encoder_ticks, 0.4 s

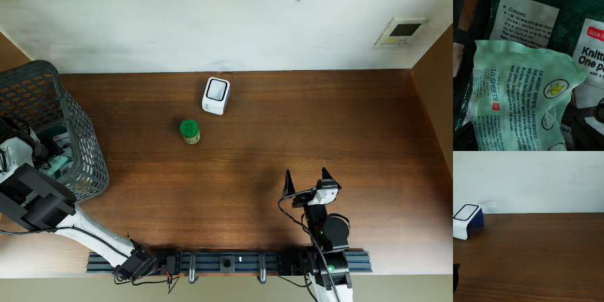R joints 4 1 1 -5 0 4, 244 -227 186, 99 9 -7, 9 -99 -6, 100. L joints 46 130 104 -43 -5 4, 347 644 61, 19 32 -93, 70 -70 -10, 68. Camera 49 -7 860, 37 1 -93, 0 -100 -2
2099,2055,2062,1991,2052,2089,100,2573,3522,3236,1557,1990,2093,68

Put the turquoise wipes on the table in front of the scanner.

2099,2055,2062,1991,2052,2089,100,2574,3522,3236,1557,1990,2093,22
